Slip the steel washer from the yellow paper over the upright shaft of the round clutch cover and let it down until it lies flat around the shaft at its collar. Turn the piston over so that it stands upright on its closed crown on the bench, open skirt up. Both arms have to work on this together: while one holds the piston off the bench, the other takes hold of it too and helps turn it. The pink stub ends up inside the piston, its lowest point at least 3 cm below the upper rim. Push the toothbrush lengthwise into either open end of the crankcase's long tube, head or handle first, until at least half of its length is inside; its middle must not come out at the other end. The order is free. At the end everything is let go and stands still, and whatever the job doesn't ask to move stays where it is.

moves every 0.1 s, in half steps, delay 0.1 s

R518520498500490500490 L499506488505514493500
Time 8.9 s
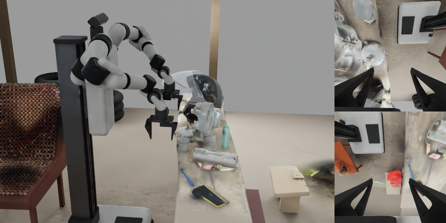C520 R494680644499600500599501489089e437591596 L503677732500600498401500514089e459590795

R536542496500480500490 L498512476512528485500
R542552494500476502484 L492514465514534482500
R534554500502476504490 L496510464514532480500
R536554500502476502485 L501510468514532480500e536484462
R538552498500476502490 L501510468514532480500e540480458
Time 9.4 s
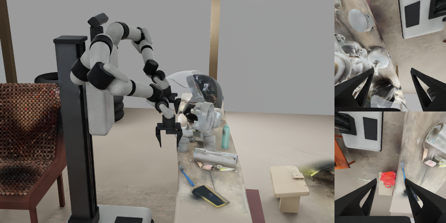C520 R504690642501600499600499506066e442596597 L502681726513599507408510538089e464591790

R542550498500476502484 L507504467514534478500
R544550499502476502490 L506506463514534476500
R542552500502476502484 L503512468516532478500
R538552498500476502490 L502510466514534480500
R520532502500486502495 L502508466514534480500
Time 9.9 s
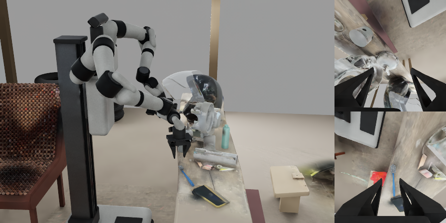C520 R515702641501600500596499527039e448605600 L501684718532594513425516564089e473589779

R505512506 L503510470514532478500
R500502504 L501512470514534478500
L503512470514534480500
L505512467514534480500
L505514467514534478500
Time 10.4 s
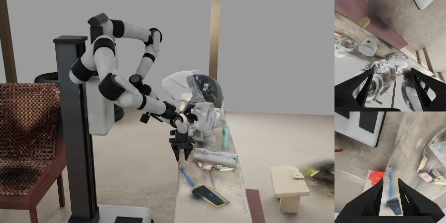C520 R517704641501600500595499530036e450607601 L501687711551585512450517585089e482589764

L502522462514536480500
L504528457514534480500
L506530457512534481492
L504532459514534480492
L498524480509520491500
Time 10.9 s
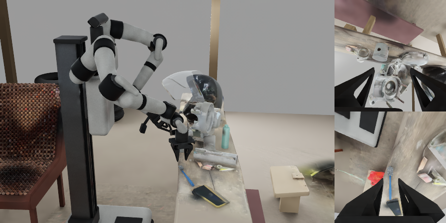C520 R517705641500600500595500531036e450608601 L504693700569572503481513597083e488594748

L495528492508514495500e498542520
L507524491509518489500e498536516
L503526488509518489500
L500516496506510495500
L499512494504510496492
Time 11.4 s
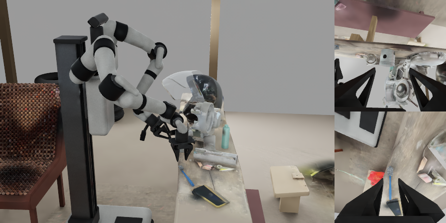C520 R517705641500600500595500531036e450608601 L504699696575567498497506600081e487605751

L499514490503512494492e494526519
L497516492506510495500e492530523
L498514500504506498500
L504510502504506496500
L504508498504506496500
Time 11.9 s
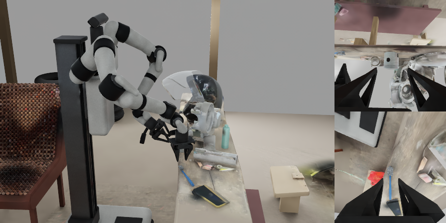C520 R517705641500600500595500531036e450608601 L505701694577564494506503600073e487609753

L499508494504508496500e489524527
L495510490504508496500e486530536
L497510508
L497508512
L502500504
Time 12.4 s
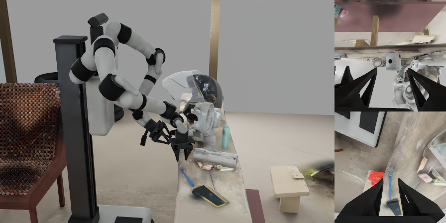C520 R517705641500600500595500531036e450608601 L505703692578562491511500599073e485613756

L502500504
L502500504
L502500504
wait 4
R500518498 L522514502
R500536496 L544528501
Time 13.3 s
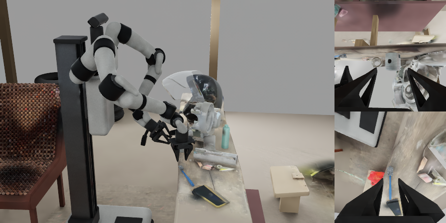C520 R517705641500600500595500531036e450608601 L506703693579561492511500599073e485613757

R498540498 L552530501e488524523
R500532504 L542526500e487526526
R505522506 L532520503
R506518503 L530514503
R506518501 L534506494
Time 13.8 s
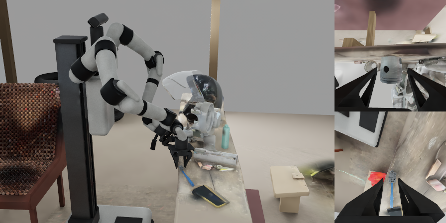C520 R516713640499600499595502531036e451613603 L518708693579561492510499599073e483617760

R506518503 L533504492
R504510504502502496494 L515504492498502502494e497506508
R505502506502502496494 L501502494498502502494e495506509
R504498502502502498488 L492504499498502502488
R504498502500500498488 L491502495498502502488
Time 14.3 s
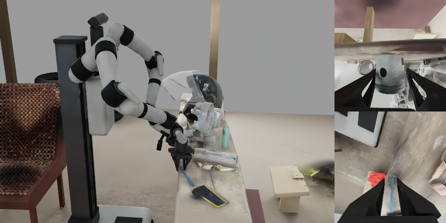C520 R516716640499600499595501530028e452615603 L524709693579560493509500600065e483618760

R504498502500500498488 L491500493500502502488
R502498504502500498489 L491502495500502502488
R502500502500500498491 L493500495498502502494
R502500500500500498494 L496500496500502502494
R502500500500500500495 L498500498500502500494
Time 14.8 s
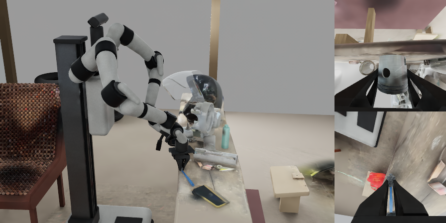C520 R517716640500600500595500530011e452615603 L523709692579561492510500600057e483618761

R502498500500500500495 L500500500500500500504
R498488502500500500504 L494490501497494506500
R498478502 L488480501491490513500
R498472500 L486476505486484520500
R496472496 L497474510482480522500
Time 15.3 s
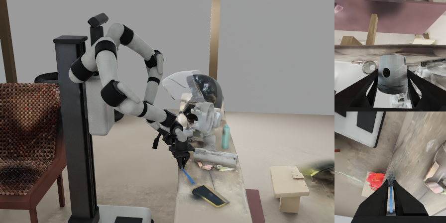C520 R517713642501600500595499531011e451614603 L519708692574567493506505600057e483616763

R484480502498492502500 L500472516480478524500
R477488510498486504500 L496472523482478524500
R475492515498484504500 L497466530482478524500
R478492516498482502500 L497464532482478524500
R476494517498480500500 L498462536482478524500
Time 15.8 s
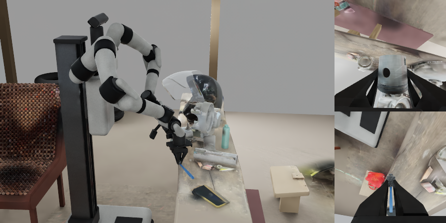C520 R514710645501600501592499538011e450610602 L515702697557582493484520597057e479611773

R472498517498480502500 L496462537482478524500
R472500521500480502500 L498462534480476524500
R476498521498480500500 L500462534480476522500
R476498521498480500500 L497462532482478522500
R476498523500480500500 L493466533483478526500
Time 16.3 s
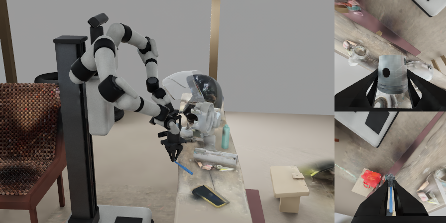C520 R507710651501600500585499553011e450609602 L512694705538592487459529587057e471603784

R478498522500480500500 L499470524482478524500
R476498523498478502500 L502476520482478524500
R478498524498478502500 L497482512481480526500
R481498528498480500500 L497482512480478524500
R481500530498480500500 L499482512480478524500
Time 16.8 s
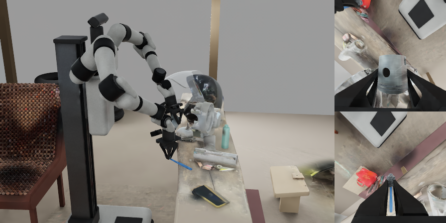C520 R502710657501600501574499567011e450608602 L511688710518596477437529572057e465598791

R481500532498480502500 L499482512481480526500
R483500532500482502500 L503480514482478524500
R483500534500482500500 L506482517484476524500
R483500534498484500500 L504484518483478526500
R484500536498484502500 L504484516483478526500
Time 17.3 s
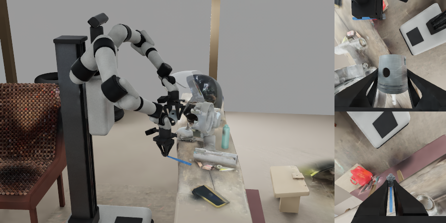C520 R498710665501600501564498577011e452610604 L509683711500593462419522554057e461595794

R488500535498484502500 L504484518483478526500
R487502533498484500500 L504484516483478526500
R488504535498484500500 L504484516483478526500
R490504535498484502500 L504484516483478526500
R492502535498484502500 L504484516483478526500
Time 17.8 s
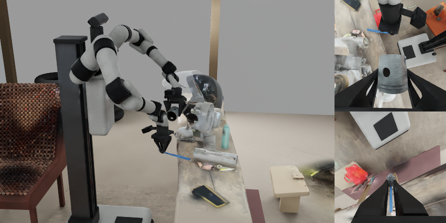C520 R496710675501600502553498585011e456613607 L508679714488583446406508534057e458594796

R489506531496486500500 L504482516483478526500
R489506527496486500500 L503482514484480524500
R491506525498488502500 L505486514488484517500
R494506517498492502500 L505488512490488515500
R495504507496494502500 L505492508495494509500
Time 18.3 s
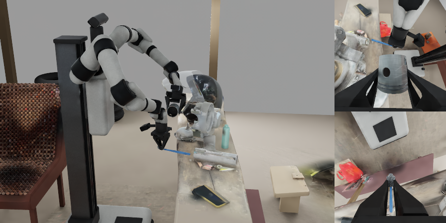C520 R494711683501600502544498590011e459616611 L507675716481571432402491518057e456593798

R494504505496494500500 L507492507495494507500
R494504505496494500500 L507490505493492507500
R495504507 L507490509495492507500
R494504505498496502500 L507492509495492507500
R494506505498494502500 L507490507495494507500
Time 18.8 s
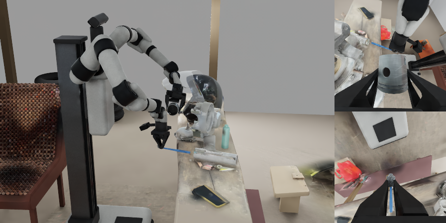C520 R494711686501600502541498591011e461617612 L507674717480566428402484512057e455593798

R494506505496494502500 L507492507495494507500
R494504505 L507492505496494504500
R494504501 L507494505
R493506495 L507496505
R493506495 L506496503
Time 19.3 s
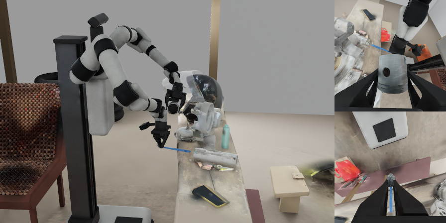C520 R494711688501600502538498592011e462617613 L507673717480563425402480509057e455593798

R493506495 L506496503
R495504494 L506496503
R498504496 L504498502
hold
hold
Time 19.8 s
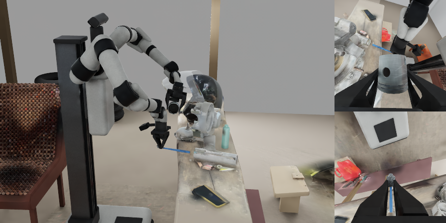C520 R494711687501600500538499592011e462617613 L508673718481563425402480509057e455593798

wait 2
R517500492
R537500484
R560496478
R568494481
R570494481
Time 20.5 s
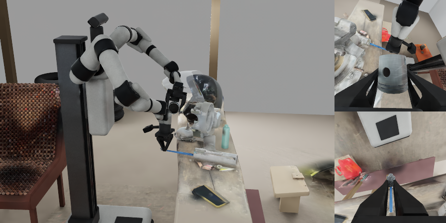C520 R499713683499600498537502593011e463617614 L508673718481563425402480509057e455593798

R573492482
R571492485
R567494485
R563496487
R563498485
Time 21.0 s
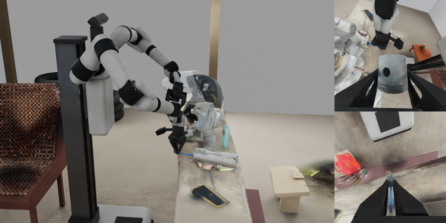C520 R515714677499600498537502593011e466618617 L508673718481563425402480509057e455593798

R563498485
R563500485
R538498494504502498520
R516496502504500496520
R507494505504500498513
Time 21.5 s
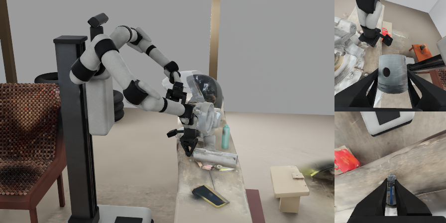C520 R527714673500600498538502593022e470619622 L508673718481563425402480509057e455593798

R506494503
R504494504
R504494504
R504496502
R498468502
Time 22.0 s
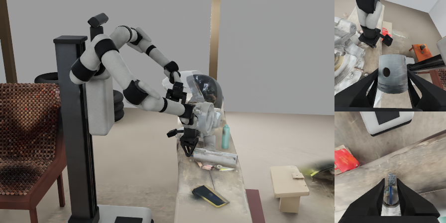C520 R527714673500600499537501593029e470618621 L508673718481563425402480509057e455593798

R490440501
R496440498
R493456489512502497508
R481464488528502499508
R476462484536502498510
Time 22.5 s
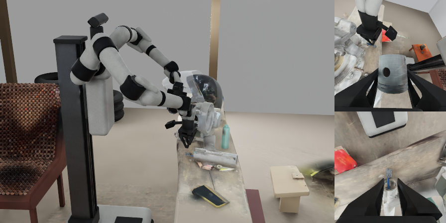C520 R524702675501600508537492593034e467612616 L508673718481563425402480509057e455593798

R476460486536502496507
R475458493536500498510
R471462493536500500507
R473464493536502498510
R471464495536500498507
